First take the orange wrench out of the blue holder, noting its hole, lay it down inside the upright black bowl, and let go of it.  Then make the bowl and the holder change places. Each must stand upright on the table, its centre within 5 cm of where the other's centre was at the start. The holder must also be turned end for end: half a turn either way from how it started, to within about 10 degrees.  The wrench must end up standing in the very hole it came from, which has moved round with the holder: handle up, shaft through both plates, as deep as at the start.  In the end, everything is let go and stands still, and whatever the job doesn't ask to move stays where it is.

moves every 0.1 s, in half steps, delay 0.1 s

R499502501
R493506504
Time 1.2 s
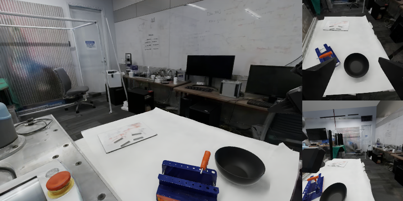C520 R584547348456564562582501557086

R485512510501496501500
R476518516504494501500
R471524519506494503500
R463528520507494501500
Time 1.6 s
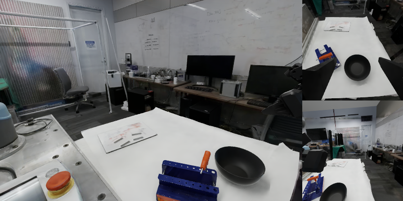C520 R581550350453563562581501559086

R459532522509492503500
R455536523510492504500
R452544520509492506500
R449546518510490504500
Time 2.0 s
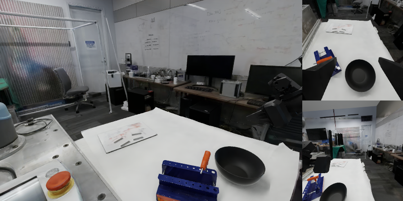C520 R573557354449558563577499563086

R451548513511488506500
R452554509511488506500
R452554503511490506500
R455556498511490506500
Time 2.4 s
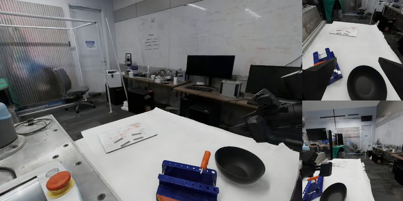C520 R561568356441550563572497570086

R457556492513488507500
R463554486513488507500
R467552482513490507500
R471548475513488507500
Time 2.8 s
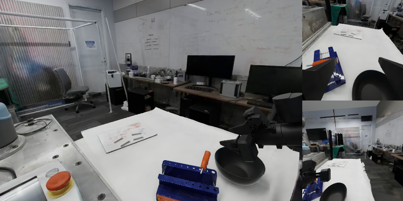C520 R555578354435543563567494574086

R477544472513488507500
R481540468511488506500
R487538468510490507500
R491532466510490507500
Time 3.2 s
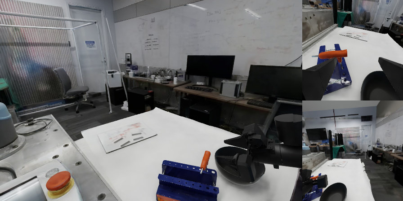C520 R550586349428534561562491578086

R495528465510492507500
R498522467509492506500
R500520469507494504500
R502516472507494504500
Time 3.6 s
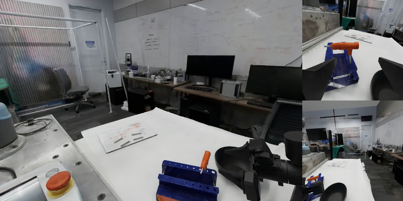C520 R550592341423526558557488581086

R503512475507494504500
R504508482504496504500
R503506486
R501504490
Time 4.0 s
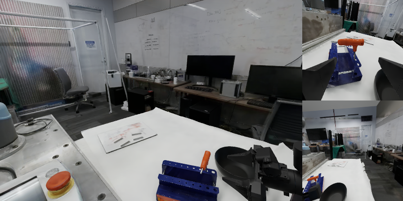C520 R550593338421522557555487582086

R501502496
hold
hold
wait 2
R492506506500498500460
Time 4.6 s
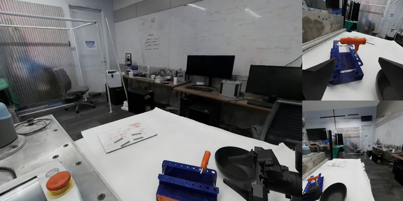C520 R550593337420522556555487583086

R485510513500500500460
R486508514500500500460
R485508513500500500479
R480508514
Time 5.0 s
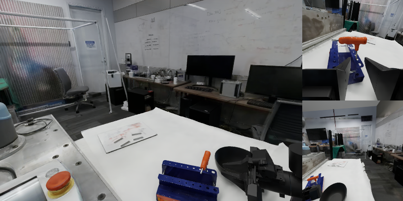C520 R548595339420523556555487583029

R479508516
R482508516
R485508513
R486506511
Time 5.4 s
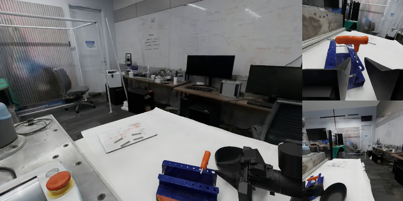C520 R544597342420523556555487583028

R486506511499502499500
R490502507
R492502506
R492502506
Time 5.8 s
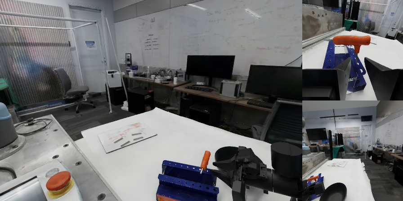C520 R542598343421523556555487583028

R489502506
R490500507
R492502506
R492502506
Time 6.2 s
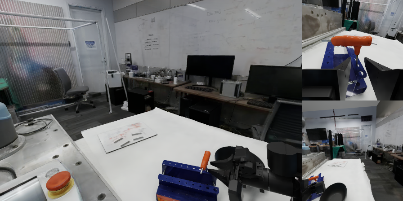C520 R540598345421523556555487583028

R492502506
R492500506
R492500506
R492500506
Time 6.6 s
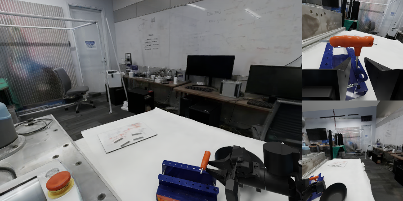C520 R539599346421523556555487583028

R492502506
R494502503
R494502503
R493502504
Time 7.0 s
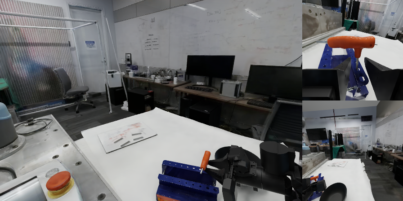C520 R538599346421523556555487583028

R490500504
R494500503
hold
hold
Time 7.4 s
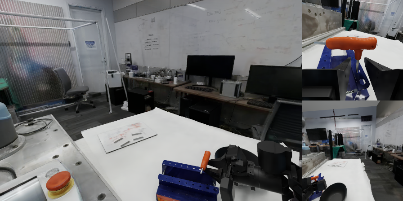C520 R537599347421523556555487583028

R499500501501498501473
R499502501500498500473
R500500500500500500487
hold
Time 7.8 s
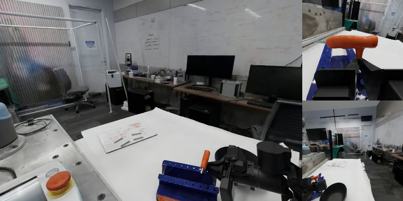C520 R536600347421523556555487583003

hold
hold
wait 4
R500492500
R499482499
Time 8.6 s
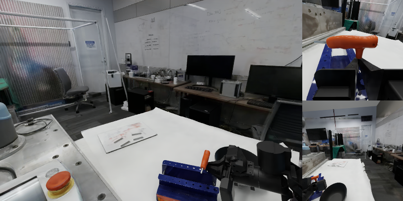C520 R536599347421523556555487583003

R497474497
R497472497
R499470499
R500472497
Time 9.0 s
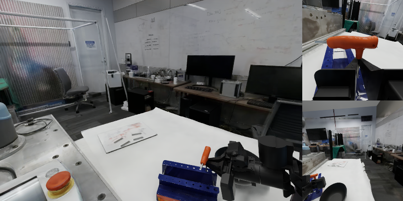C520 R536595347420523556554487583003

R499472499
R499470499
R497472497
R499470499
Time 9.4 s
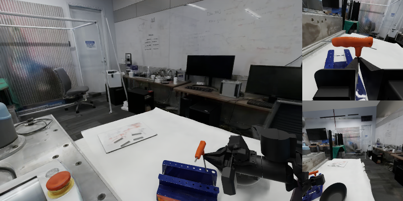C520 R536588347420523556555487583000

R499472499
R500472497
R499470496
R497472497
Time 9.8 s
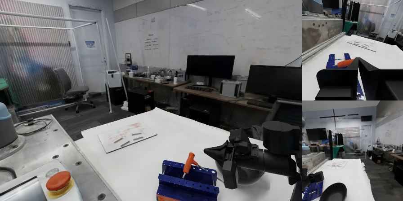C520 R535582346420523556555487583000

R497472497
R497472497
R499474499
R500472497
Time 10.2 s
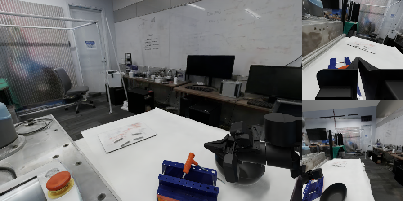C520 R535577346420523556555487583000

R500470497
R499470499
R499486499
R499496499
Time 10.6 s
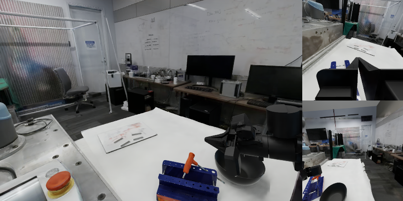C520 R535571345420523556555487583000

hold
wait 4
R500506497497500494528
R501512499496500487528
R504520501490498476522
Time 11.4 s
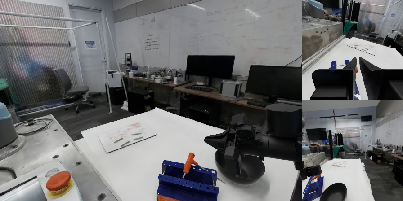C520 R535572345421526556554487583017

R507526501485498469500
R507528501485498466500
R504526499487496470500
R503518500490498479500
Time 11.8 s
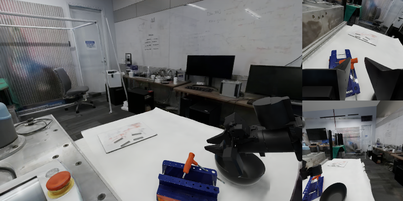C520 R536578345429549551550483585028

R503516500491498480500
R503518500490498479500
R504518499490496479500
R504512501493498485500
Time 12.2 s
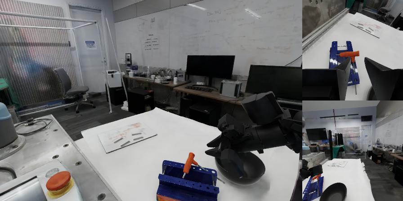C520 R537582344436562546546483587028

R504512501494498486500
R503512500494498486500
R501512501493498487500
R501510501493498487500
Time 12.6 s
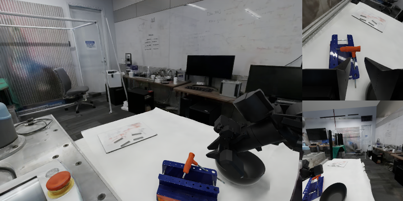C520 R538585344441570542543483589028

R503508503494498489500
R501506501497498492500
R501506501496500493500
R501508501494498492500
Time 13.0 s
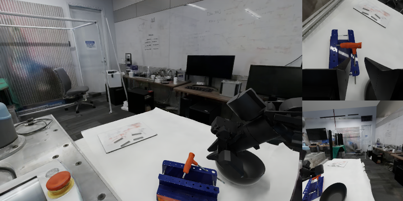C520 R539587344446575538541483590028

R503510500494498489500
R501508501496498490500
R501508501496498490500
R503508500496498490500
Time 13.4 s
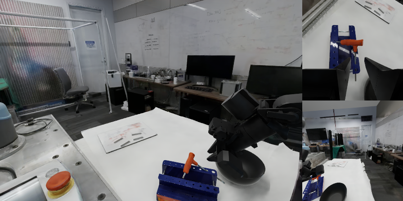C520 R539589344450580535538484591028

R501506501497498492500
R503506503494500492500
R501508501494498492500
R501508501494498492500
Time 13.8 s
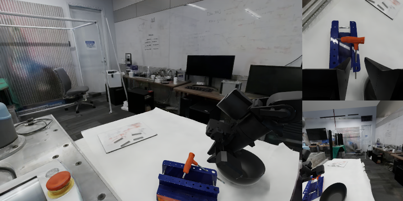C520 R540590344455584531536485592028

hold
hold
hold
hold
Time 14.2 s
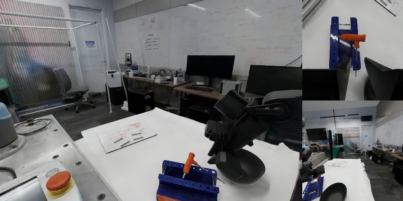C520 R540591344457585530535486592028

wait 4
R497508503
R492516506501500501500
R489520509
R490520507503500503500
R492518506
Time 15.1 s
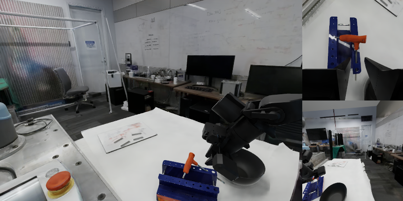C520 R538594345456585530536486592028

R492516506
R492514506
R493512504
R493510504501500501500
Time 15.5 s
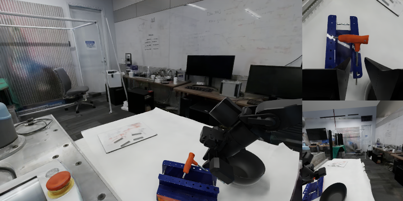C520 R537597346456584530535485592028

R494510506
R496510504
R497510503
R496508504503500500500
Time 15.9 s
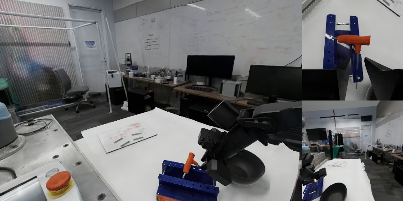C520 R536599346455584531536485592028

R497506506
R497508503
R496510501
R496508504
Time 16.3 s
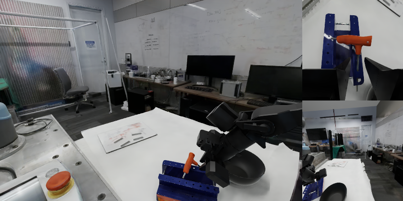C520 R535601347455583532536484592028

R496506504
R497506503
R497508503
R496508504
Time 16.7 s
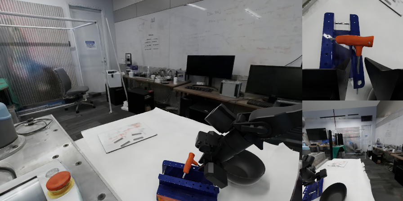C520 R534603347455583532536484592028

R496506501
hold
hold
hold
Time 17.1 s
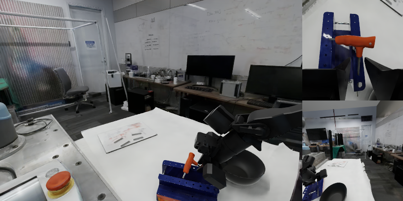C520 R534603348455583532535484592028

hold
R501502501501500501472
R499498501501500501472
R501502499500500500487
hold
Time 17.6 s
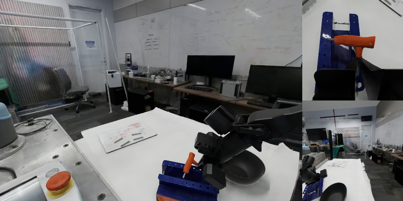C520 R534604348455583532536484592003

hold
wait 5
R496496501500500506498
R494490503503500511498
R489482503504500518498
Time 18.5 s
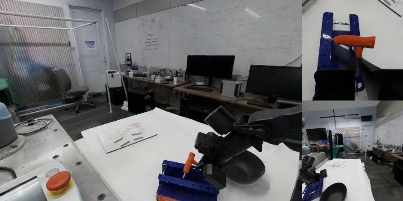C520 R533603348452581533536484592003

R484478504504500521498
R486478503504500518498
R487478504503500514498
R484476502504498513498
